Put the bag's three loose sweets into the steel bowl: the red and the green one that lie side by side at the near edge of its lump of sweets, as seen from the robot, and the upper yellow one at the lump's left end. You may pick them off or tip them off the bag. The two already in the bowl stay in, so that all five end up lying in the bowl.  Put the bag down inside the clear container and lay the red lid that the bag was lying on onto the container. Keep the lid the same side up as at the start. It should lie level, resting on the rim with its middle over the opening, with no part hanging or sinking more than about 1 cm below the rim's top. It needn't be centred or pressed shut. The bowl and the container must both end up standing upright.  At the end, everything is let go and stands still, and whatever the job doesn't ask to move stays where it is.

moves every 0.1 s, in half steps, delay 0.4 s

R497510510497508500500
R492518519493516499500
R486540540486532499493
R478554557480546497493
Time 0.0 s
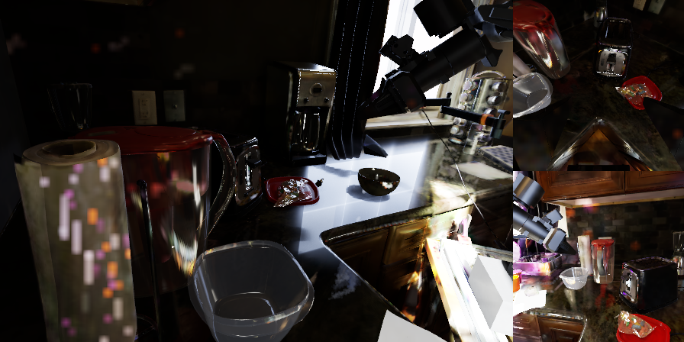C521 R550522389427563525532500595086

R473572573472558496500
R471578582470566496500
R469582585470568496492
R469580585470570496493
R469584585470568496500
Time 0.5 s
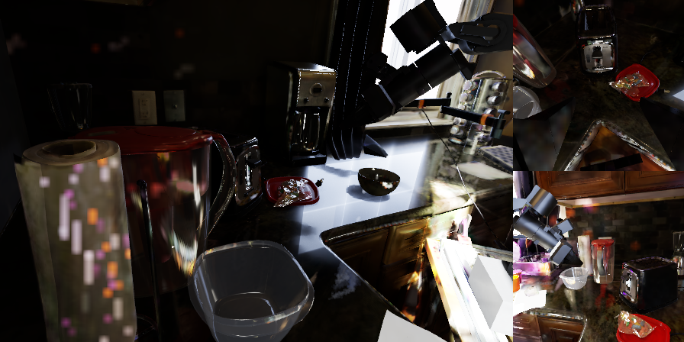C521 R545533400438569537560511580080

R470586586471568498500
R470590583471564498500
R468592582474560497500
R472586575477550497500
R474578566481544498500
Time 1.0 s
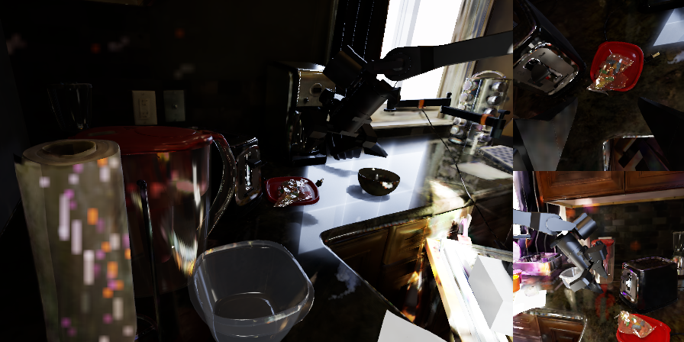C521 R538553420464581546592522532073

R481554546486530499500
R488536529490520500500
R494514513497508500500
R498504506
hold
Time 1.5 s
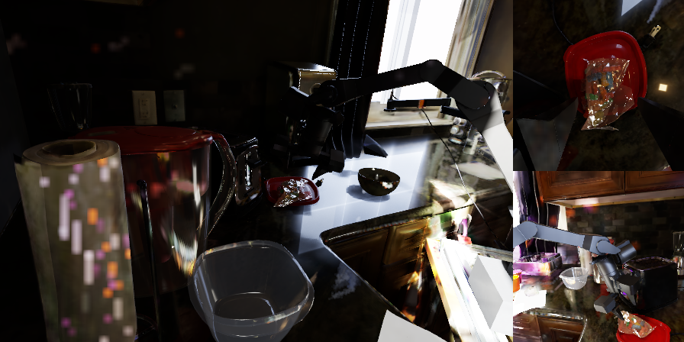C521 R532576439489591540596520480072

hold
hold
hold
hold
hold
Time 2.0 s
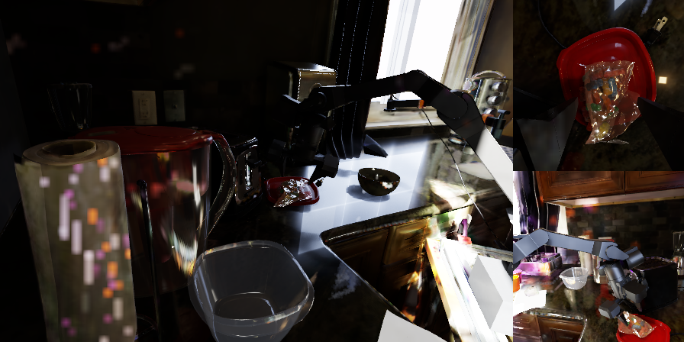C521 R531578441490592539595520477072

hold
R499504504
R498510506
R498522516504500498500
R497532520
R497536523504502498500
R495536522506502499500
R498526516
R498518509
R499510504501500498464
R500504503501500498464
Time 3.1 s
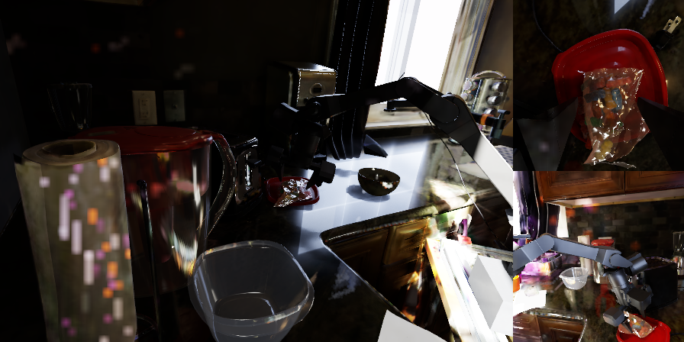C521 R530585446491590542595520477072

R500500503500500500479
R500502500500500500485
R500500500500500500485
R500502497500500500485
hold
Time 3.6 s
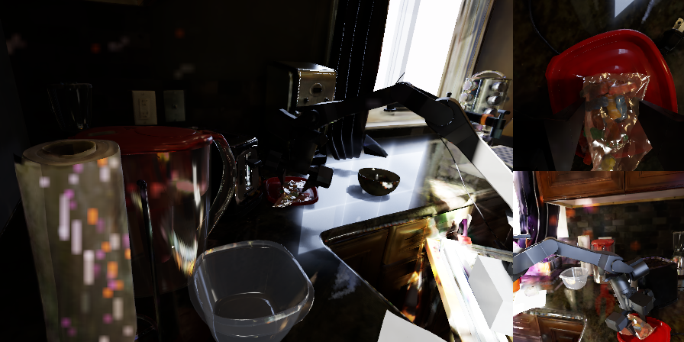C521 R530588447492590543595520478052

hold
hold
hold
R502494501
R500490497
R507478498
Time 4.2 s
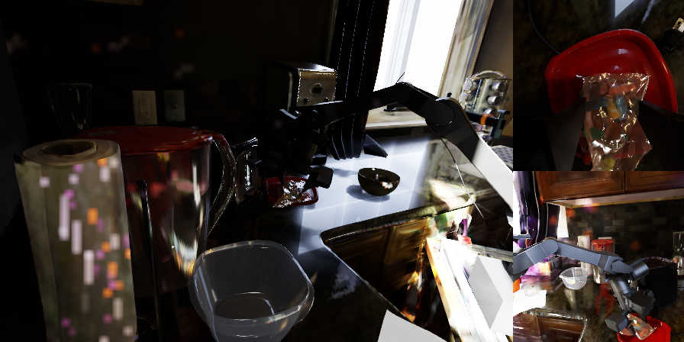C521 R530588447492590543595520478051

R514468498
R533458503500498500490
R551454507498496499490
R576452514498494499490
R588454518498494499490
R601462524498494499490
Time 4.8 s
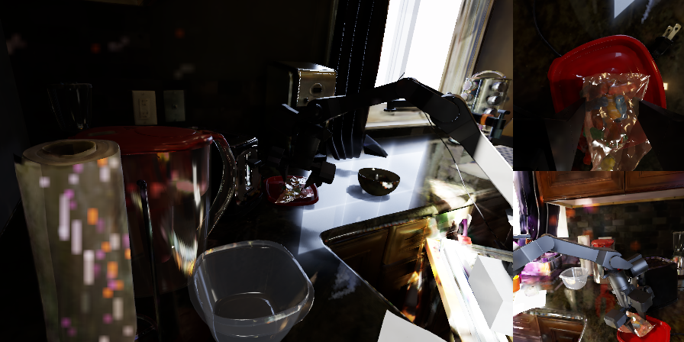C521 R533582446492590543596520478051

R607466523498492499490
R607476523498492499490
R607484523498492499490
R604492523501492498490
R599498522501494498490
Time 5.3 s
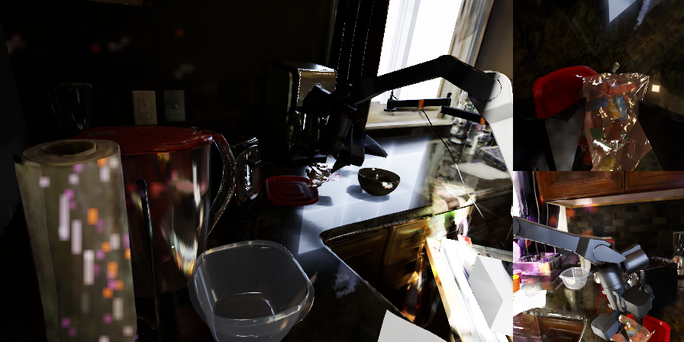C521 R555572451490591540597518483051

R583502517498494499490
R570502515
R545500510500496500490
R531500506
R513498503
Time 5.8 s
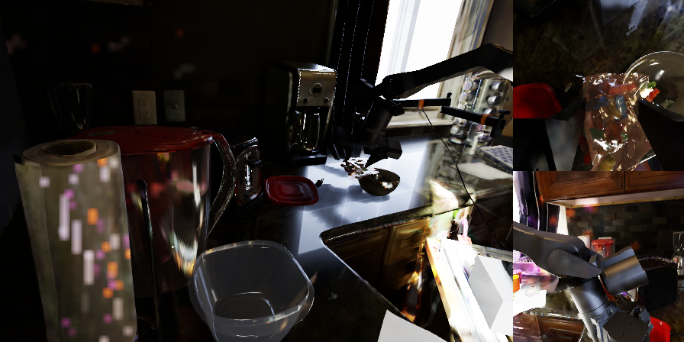C521 R578570456489591539598517487051

R504498501
hold
hold
R503498505502502504490
R505496509505504509490
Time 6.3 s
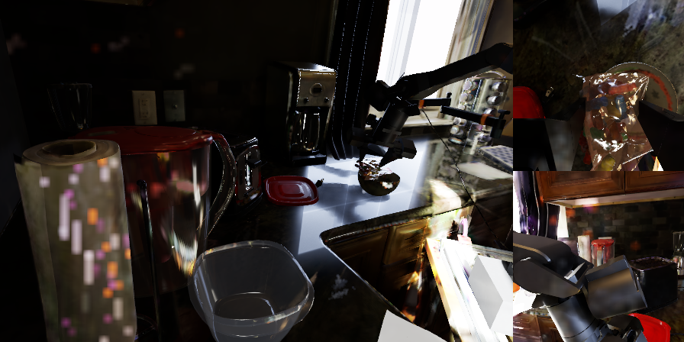C521 R587570458488592538598517489051

R512496520510508520490
R519496528513514528490
R524496534517518536490
R526494535519520540490
R524492531519518540490
R522490527517520539490
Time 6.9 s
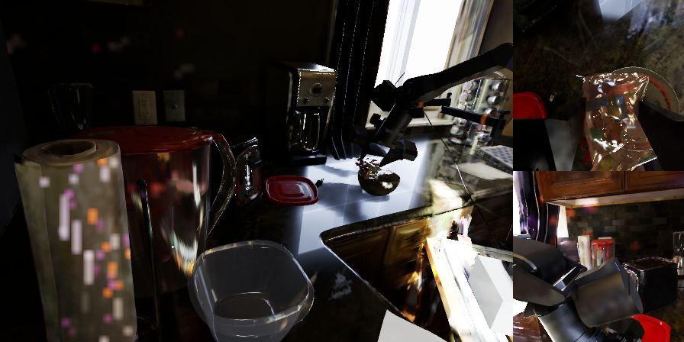C521 R589570461479587544594530486051

R518488522515520540490
R514488518513518538490
R514484514512514537490
R514482511513512536490
R511480506514510534490
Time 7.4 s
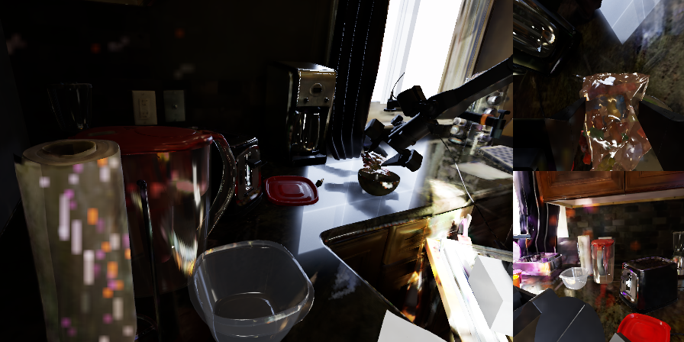C521 R595568469462569562575562477051

R509476505515508532490
R508476503513504528490
R509478502511504524490
R506484502508502516490
R503488500506500512490
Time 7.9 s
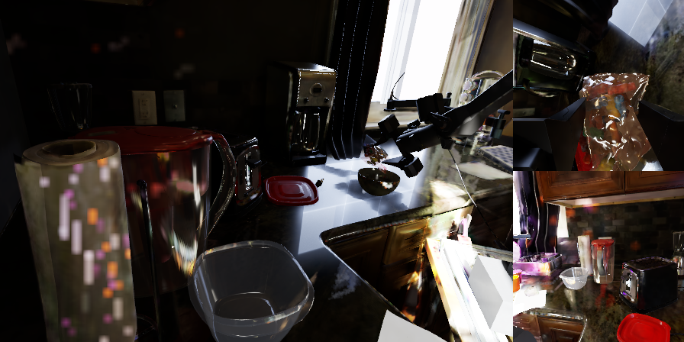C521 R598565472453550572552582477051

R503494500502500507490
hold
hold
hold
hold
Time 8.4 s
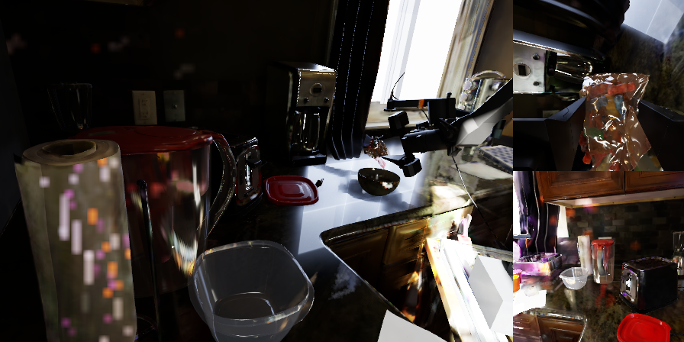C521 R599560472447536577537591483051

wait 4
R489498489502498497490
R482498478502494494490
R460498451504486488490
R446500432506480482490
R427500409509472476490
R419500396511470473490
R413498388514466470490
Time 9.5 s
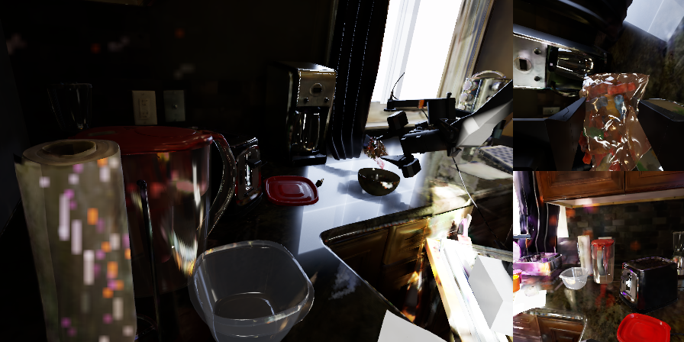C521 R597560469446537576540590485051

R411498387512464469490
R410498385513462467490
R409498383513462467490
R411498384513462467490
R411496384513462467490
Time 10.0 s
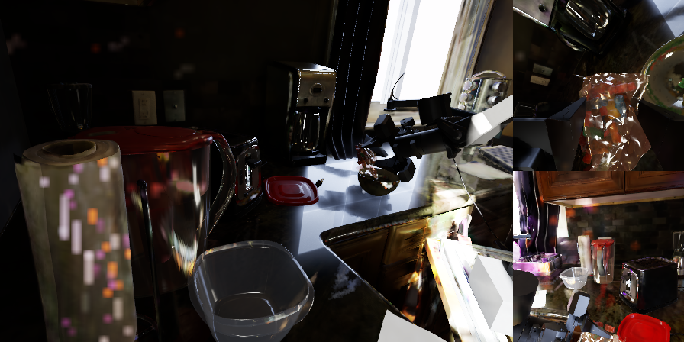C521 R575559442435544562562578510051

R411496384513462467490
R411498384514462466490
R411498384514462466490
R410496385514462466490
R410498385513462467490
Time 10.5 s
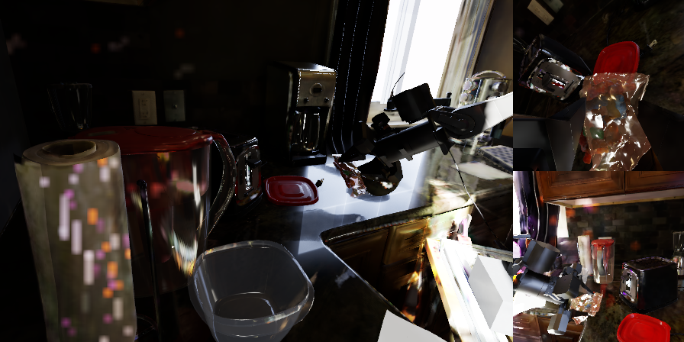C521 R552558412431558544572555542051

R410498385513462467490
R411500387511466470490
R414502389511470473490
R418504394510474477490
R418506397509476479490
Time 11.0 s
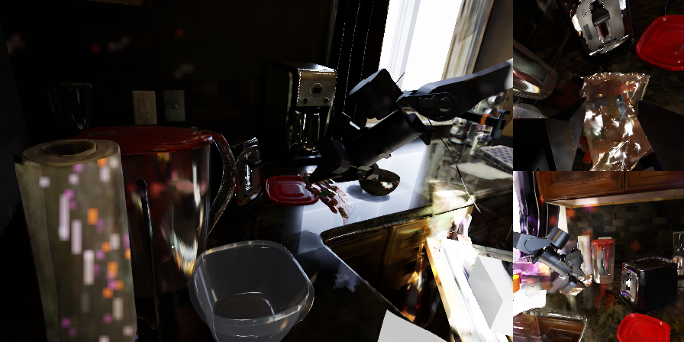C521 R529558382438573528565527571051

R418508397509478479490
R418510397509478479490
R428508407507480488490
R438506418504482495490
R457504445502488504490
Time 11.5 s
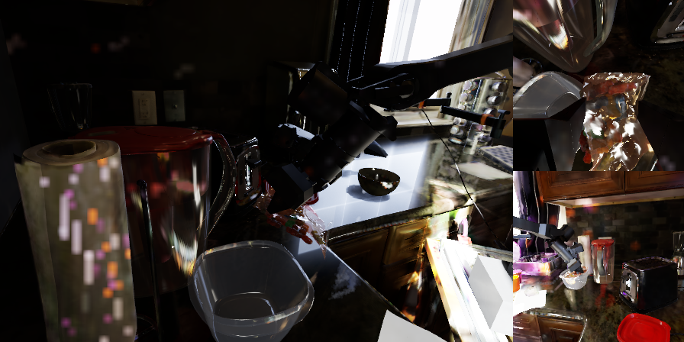C521 R509559358447582521551511585051

R470502464501492508490
R485502483501498506490
R495502496
hold
hold
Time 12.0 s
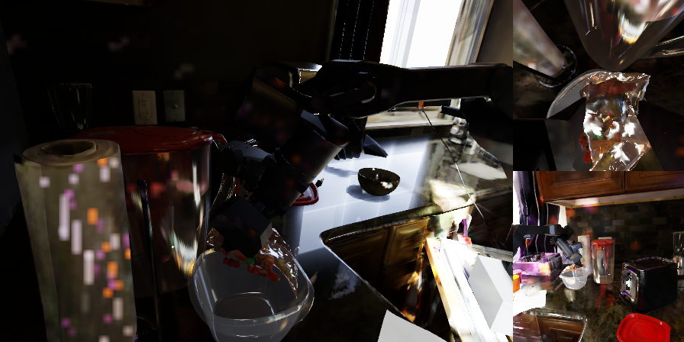C521 R493561337448584517537505593051

hold
R502510501
R502520501501498498490
R500544500502496491490
R500562500501496488490
R501568498501494488490
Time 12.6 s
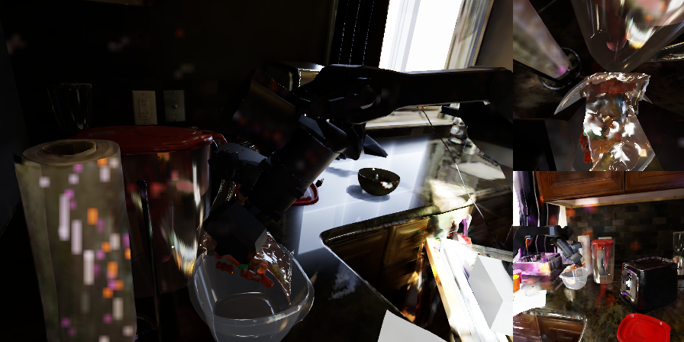C521 R493562337447583517537504593051

R503568500503494490490
R501552498502496494490
R501542498
R500526500
R500516500
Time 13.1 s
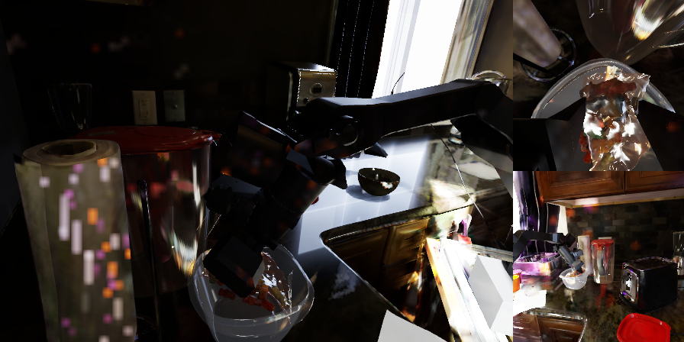C521 R493575337453587517534500594051

R498506499500500500514
R500504500498500499513
R501504498498500499511
hold
hold
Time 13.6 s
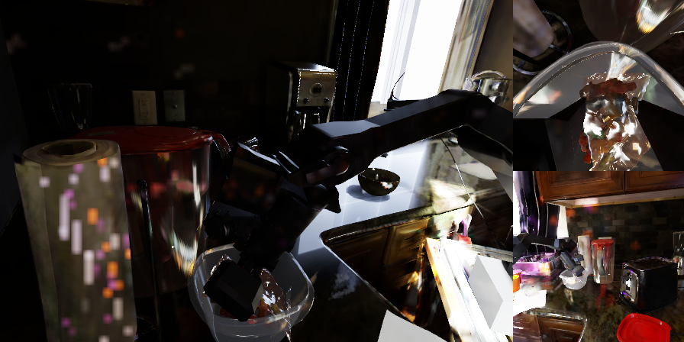C521 R493581337454587517533499594053

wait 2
R503490500
R504478501
R513452506500502500496
R519432508
R535432527500516500485
